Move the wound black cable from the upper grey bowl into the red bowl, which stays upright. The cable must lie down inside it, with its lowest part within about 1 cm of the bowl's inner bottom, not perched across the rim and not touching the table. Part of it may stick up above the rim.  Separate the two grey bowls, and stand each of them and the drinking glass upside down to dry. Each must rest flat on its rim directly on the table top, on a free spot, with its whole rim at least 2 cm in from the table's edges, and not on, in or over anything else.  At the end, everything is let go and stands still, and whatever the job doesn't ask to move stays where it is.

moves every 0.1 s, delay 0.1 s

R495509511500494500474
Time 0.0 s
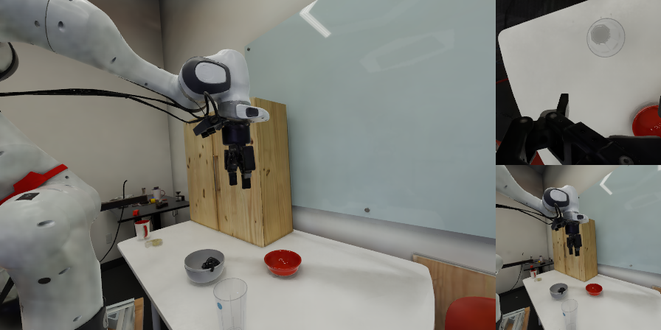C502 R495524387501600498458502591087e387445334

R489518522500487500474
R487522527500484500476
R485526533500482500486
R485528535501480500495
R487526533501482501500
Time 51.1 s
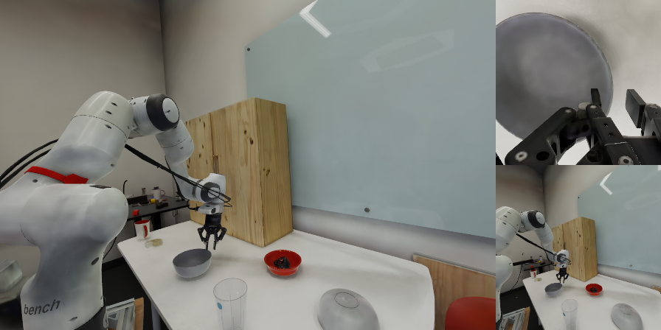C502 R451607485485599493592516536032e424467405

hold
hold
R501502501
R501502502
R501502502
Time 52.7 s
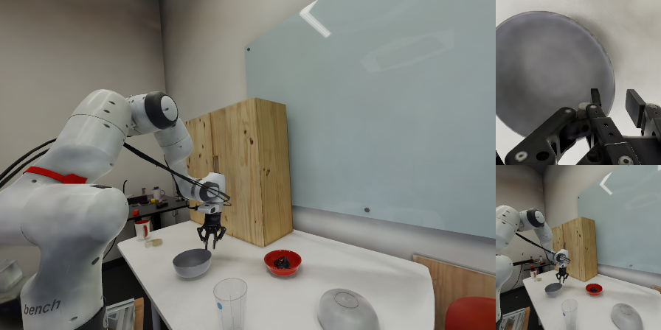C502 R451607484485599494592516537032e424466404

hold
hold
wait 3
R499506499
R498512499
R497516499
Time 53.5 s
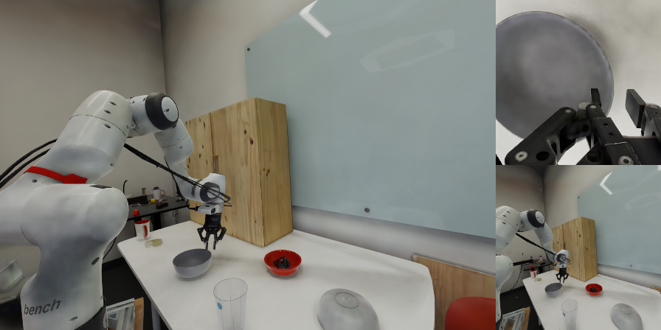C502 R451608484485599494592516537032e424466405

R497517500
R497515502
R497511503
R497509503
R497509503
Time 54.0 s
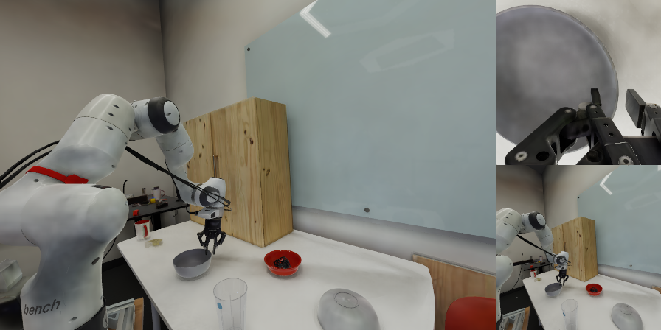C502 R451613483485599492592517536032e424469407

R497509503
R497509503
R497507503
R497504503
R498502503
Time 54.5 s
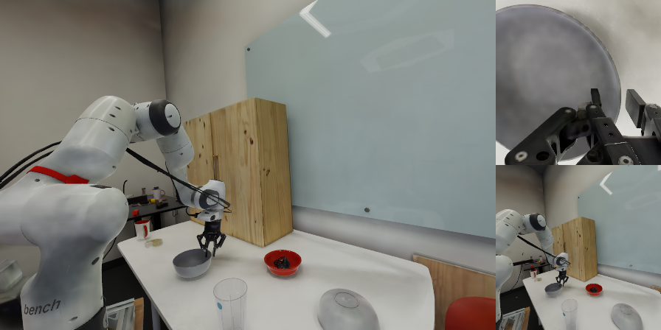C502 R450615483485599492592517536032e424470408

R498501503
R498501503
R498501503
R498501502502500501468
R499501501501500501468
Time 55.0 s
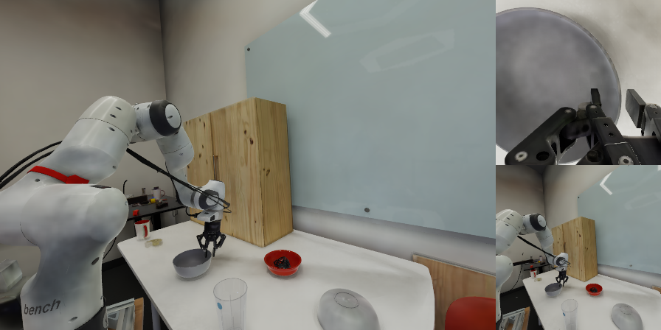C502 R450615484485599493592516536031e424470409

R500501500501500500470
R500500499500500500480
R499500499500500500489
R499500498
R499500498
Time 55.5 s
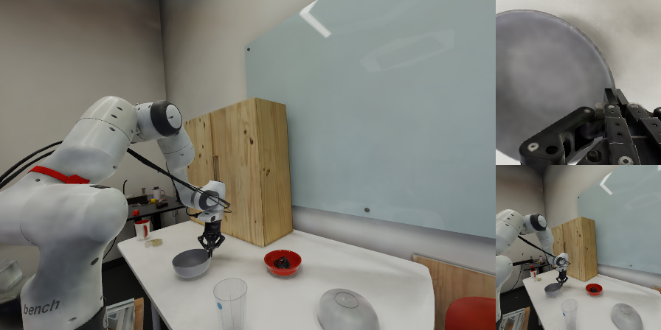C502 R450616484485599494592516537004e425470408

R499500498
R499500498
R499500498
R499500498
R499500498
R499500498
R499500498
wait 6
R499493499500500498496
R499486499501500497496
R499472499503500490496
R499458499506500484496
R495440502512495484496
R490427503517491489497
R488418502520487493497
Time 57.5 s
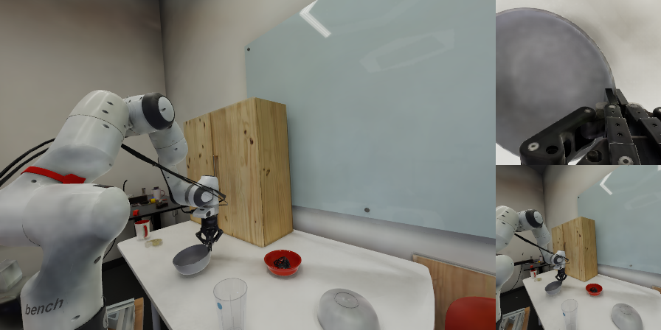C502 R449608487495600502592503540004e420464403

R491413499521485495497
R491416497522483496497
R488420497522482497497
R486431497522482498497
R487439498522483497497
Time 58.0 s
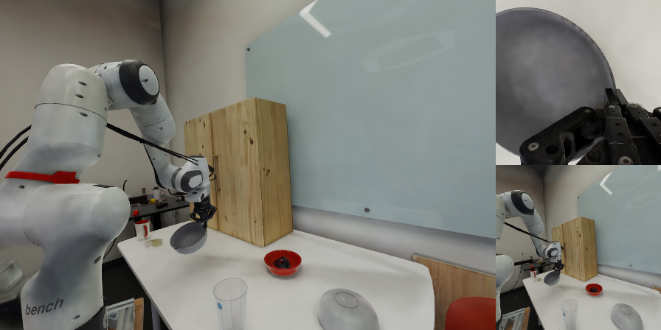C502 R445581491498596529583486554004e418450385

R487453499523483497497
R489464499521484497497
R492475499516487497497
R493481501515487497497
R495484503513490497497
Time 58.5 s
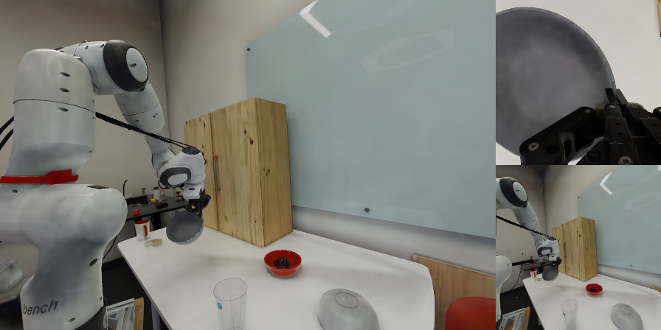C502 R440568491492586551572470562004e417445374

R493483505516488497497
R493482508517487497497
R493480511516488498497
R491478513519486499497
R489475515522485499497
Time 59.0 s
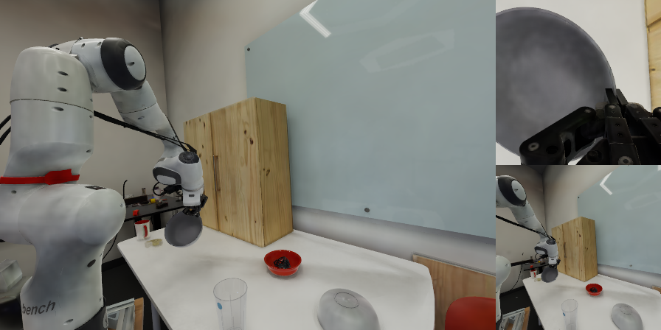C502 R437567489488577562562457565004e416445372

R488474514525483499497
R489473512526482498497
R490474508527482498497
R490475504527483498497
R489476502527483498497
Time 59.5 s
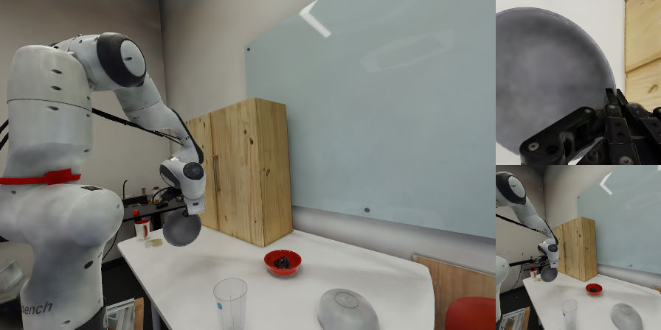C502 R432564492474559576548439563004e418444370

R489476500526483499497
R489477499526483499497
R490479499526483499497
R490482498526483499497
R490487498525482498497
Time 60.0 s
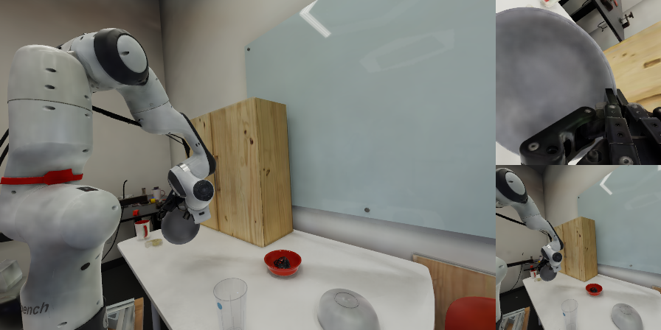C502 R428558491459535584535421550004e422444370

R489491497524481498497
R489498496524481498497
R490503496524480499497
R491514497524480499497
R493524498524480499497
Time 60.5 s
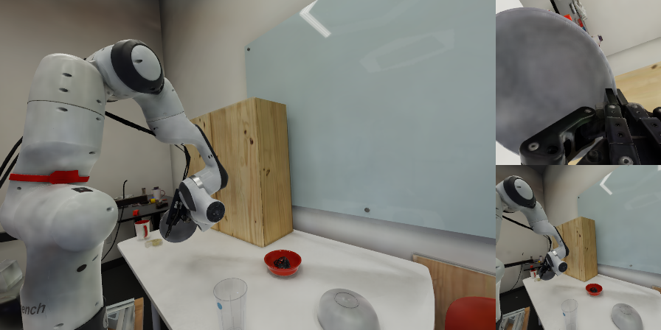C502 R423556488443511581524407530004e429449378

R494536499524480499497
R495545498523480499497
R497537500517484500497
R498539499517484500497
R497539497518483500497
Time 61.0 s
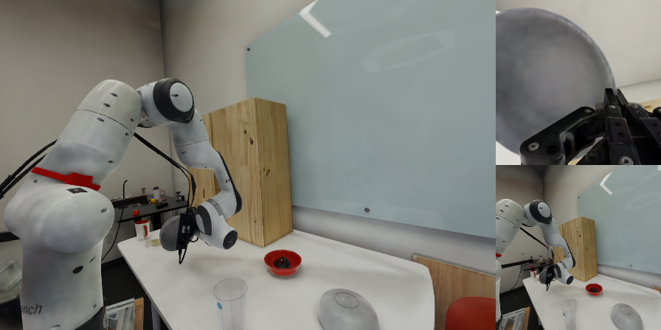C502 R420568486429494570517402509004e442464394

R497530497516484500497
R499534497515485500497
R499537496514485500497
R500528496511488501497
R501526496508490501497
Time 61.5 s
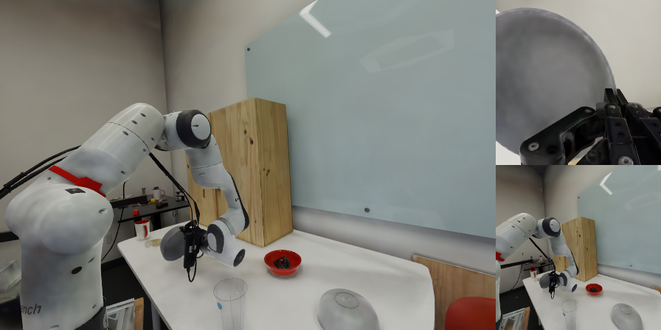C502 R418581485421486559514401495004e450480405

R502524495505492502497
R506519492503493501497
R509515490502494500497
R511513488501494499497
R511515488500495498497
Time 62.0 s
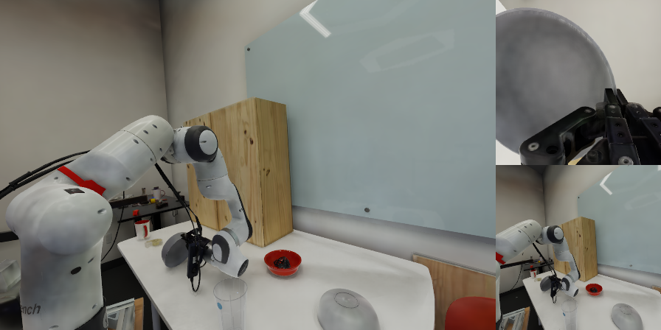C502 R419589485419482556515402491004e454489409

R511516488499495497497
R509515489499495497497
R509517489499495497497
R509519489498495497497
R510521488498495496497
